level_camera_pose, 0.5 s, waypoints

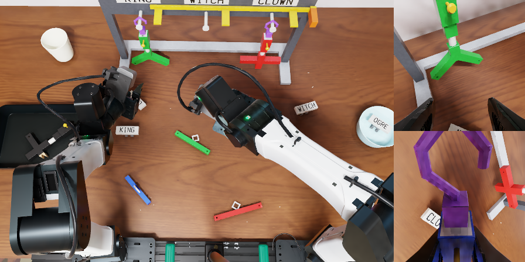R 87 738 325, 6 82 57, 42 -53 73, 23. L -172 774 412, 34 40 85, 90 10 -41, 48. Camera 892, 0 94 34, 100 0 0
R522684331506582557542447573023 L457693353534540585590510459048

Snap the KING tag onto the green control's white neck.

R514674342501562578573446542007 L454693345553558562564521426049
